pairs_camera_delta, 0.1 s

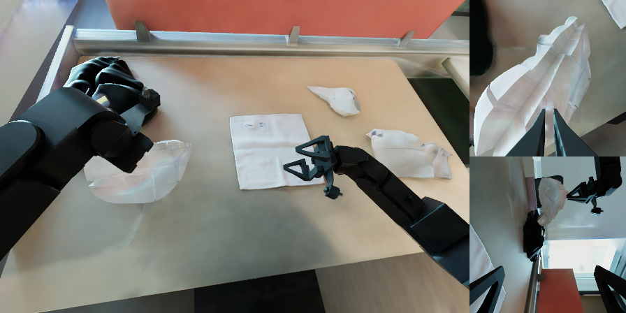R 158 8 555, -100 -4 -8, 9 -48 -88, 100. L -201 -4 423, -6 25 97, 84 53 -9, 8. Camera 648, 10 -46 -88

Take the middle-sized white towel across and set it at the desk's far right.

R: position x=-26 y=+10 z=-4 rotation rx=+2.5 ry=-3.3 rz=-5.0 | L: position x=+44 y=-10 z=-9 rotation rx=+1.3 ry=+2.5 rz=+1.6 grip=-8
